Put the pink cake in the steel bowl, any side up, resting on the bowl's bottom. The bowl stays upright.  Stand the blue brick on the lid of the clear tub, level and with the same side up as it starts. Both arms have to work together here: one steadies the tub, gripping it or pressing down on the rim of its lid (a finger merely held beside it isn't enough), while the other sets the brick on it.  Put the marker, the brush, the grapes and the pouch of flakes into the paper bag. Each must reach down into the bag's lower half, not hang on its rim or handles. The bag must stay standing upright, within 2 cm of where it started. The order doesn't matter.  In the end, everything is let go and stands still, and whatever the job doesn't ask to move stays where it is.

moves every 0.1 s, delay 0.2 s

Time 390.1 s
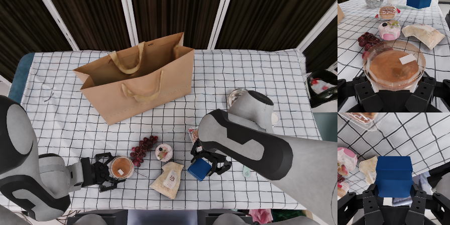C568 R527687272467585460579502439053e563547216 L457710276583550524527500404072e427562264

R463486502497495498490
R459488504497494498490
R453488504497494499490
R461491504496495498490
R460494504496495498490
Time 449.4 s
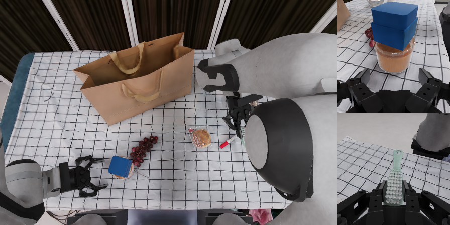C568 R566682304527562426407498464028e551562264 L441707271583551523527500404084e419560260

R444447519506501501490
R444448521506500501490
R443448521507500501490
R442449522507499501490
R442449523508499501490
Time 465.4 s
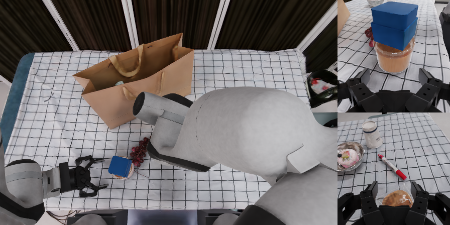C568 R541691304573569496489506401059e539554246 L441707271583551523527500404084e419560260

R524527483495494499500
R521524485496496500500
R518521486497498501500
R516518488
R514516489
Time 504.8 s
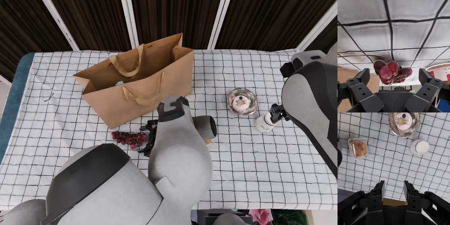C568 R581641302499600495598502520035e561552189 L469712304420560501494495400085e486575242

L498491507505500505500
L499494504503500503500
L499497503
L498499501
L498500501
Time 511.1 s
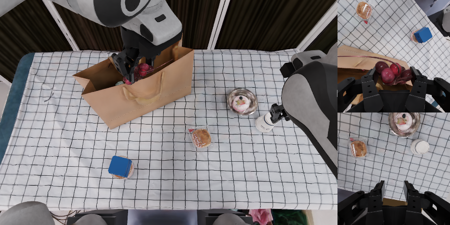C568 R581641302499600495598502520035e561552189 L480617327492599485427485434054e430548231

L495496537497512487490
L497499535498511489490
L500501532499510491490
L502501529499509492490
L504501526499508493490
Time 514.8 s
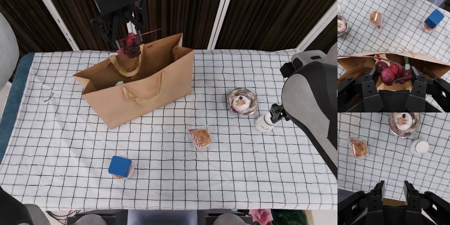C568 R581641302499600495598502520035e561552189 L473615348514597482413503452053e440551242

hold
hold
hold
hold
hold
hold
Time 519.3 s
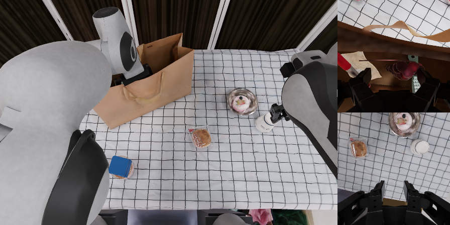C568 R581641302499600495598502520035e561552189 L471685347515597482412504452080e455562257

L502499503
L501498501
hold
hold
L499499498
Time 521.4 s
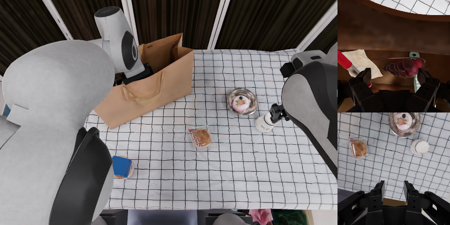C568 R581641302499600495598502520035e561552189 L472685348515597481412504453080e455562257

L497420499
L497413497
L497413496501499503500
L496415495501499503500
L496423496501499504505
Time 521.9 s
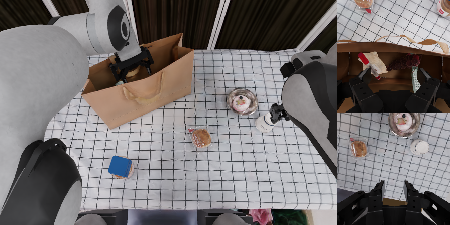C568 R581641302499600495598502520035e561552189 L472662349517597481412506453080e448556251

L497429497501499504505
L497447498500499504500
L497462499500499504500
L497481500500499505500
L496493501500499505500
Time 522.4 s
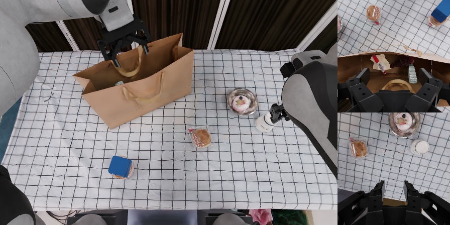C568 R581641302499600495598502520035e561552189 L472634348518597482412508453085e440552243

L496500501500499505500
L496502500500499505500
L496502501500499505500
L497502501501499504500
L498501501501499504500
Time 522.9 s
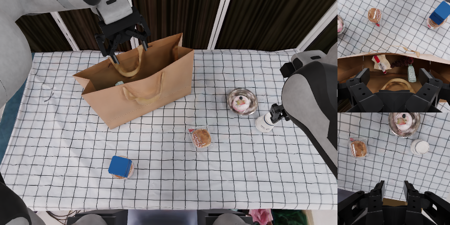C568 R581641302499600495598502520035e561552189 L472631348517597482412507453085e439551243

hold
hold
hold
L500500502
L500500502
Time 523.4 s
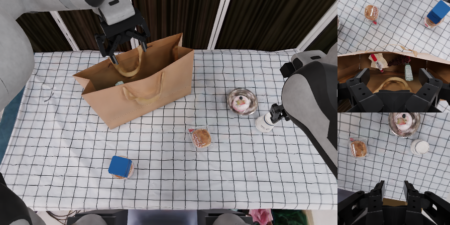C568 R581641302499600495598502520035e561552189 L471631348514597482412503452085e440551243

hold
hold
hold
hold
hold
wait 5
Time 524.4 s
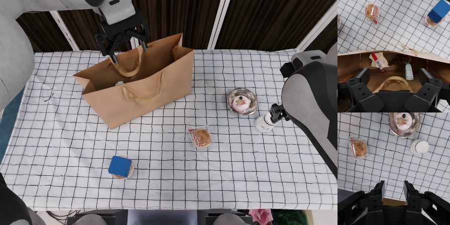C568 R581641302499600495598502520035e561552189 L472631348514598483412504452085e440551243

hold
hold
hold
hold
hold
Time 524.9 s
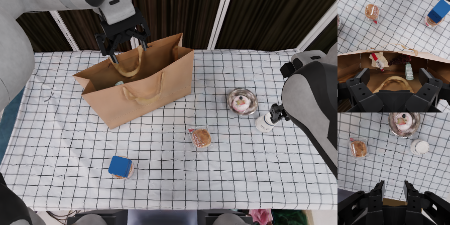C568 R581641302499600495598502520035e561552189 L472631348514598483412504452085e440551243

hold
hold
hold
hold
hold
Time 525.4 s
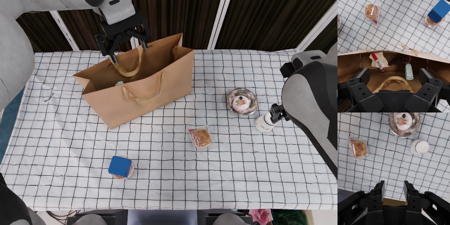C568 R581641302499600495598502520035e561552189 L472631348514598483412504452085e440551243

done
